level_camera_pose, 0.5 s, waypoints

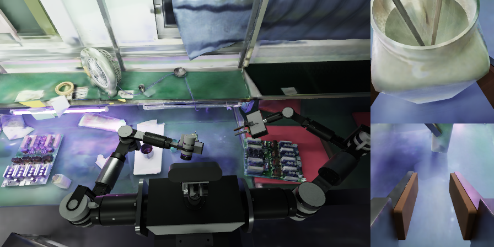R 291 1037 627, -82 58 -6, -7 0 100, 24. L 41 1138 626, 15 71 69, 98 0 -21, 56. Camera 1245, -1 83 55, 100 1 0
R573759407418558494493500600024 L510785406515571569598500479056

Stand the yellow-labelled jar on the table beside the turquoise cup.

L510788406515571569598500479041
